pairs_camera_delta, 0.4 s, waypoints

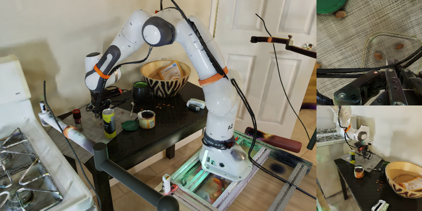R -302 56 1471, 0 85 52, -83 29 -48, 6. Camera 859, 0 -85 -52

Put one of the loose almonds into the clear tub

position x=+2 y=-1 z=-2 rotation rx=-0.1 ry=-0.2 rz=+0.0 grip=-6
